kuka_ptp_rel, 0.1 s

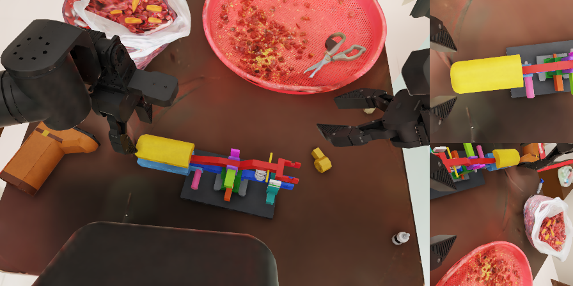R joints -89 -93 87 -126 -70 34 32, 441 -232 238, 37 64 -67, 86 -50 0, 66. L joints -88 50 -89 -121 2 58 -83, 414 146 156, 2 -6 -100, -97 26 -3, 66. Camera 73 -45 819, 45 4 -89, 9 -100 0

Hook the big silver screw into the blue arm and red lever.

R: GRIP(67.1)
L: PTP_REL {A1 0.49, A2 2.60, A3 0.25, A4 1.46, A5 0.00, A6 -8.08, A7 0.97}
L: GRIP(66.8)
